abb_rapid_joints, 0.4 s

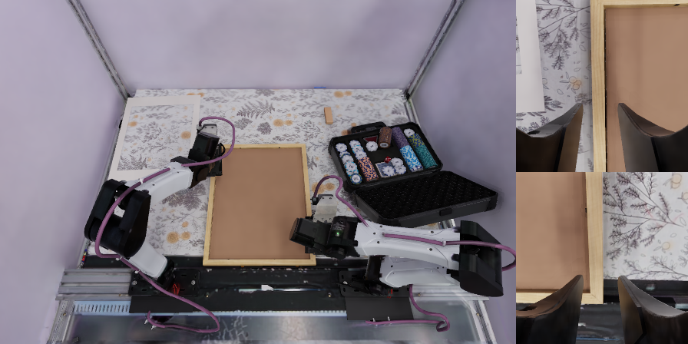R joints 71 65 37 -51 27 69, 106 -141 59, 49 2 -87, 0 -100 -3, 36. L joints -24 91 51 -9 -16 -17, 365 187 67, 69 0 -73, -1 -100 -1, 35. Camera -176 8 954, 50 2 -86, 1 -100 -2
T_ROB_R: MoveAbsJ [70.6,64.8,36.8,-50.7,26.7,69.0], vmax, fine, tool0;
T_ROB_R: g_MoveTo 36.2;
T_ROB_L: MoveAbsJ [-23.8,91.3,50.7,-9.2,-15.6,-17.0], vmax, fine, tool0;
T_ROB_L: g_MoveTo 35.0;

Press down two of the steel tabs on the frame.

T_ROB_R: MoveAbsJ [70.6,64.5,36.7,-50.0,27.6,68.8], vmax, fine, tool0;
T_ROB_R: g_MoveTo 36.0;
T_ROB_L: MoveAbsJ [-23.7,91.7,50.7,-8.6,-15.6,-16.8], vmax, fine, tool0;
T_ROB_L: g_MoveTo 35.8;
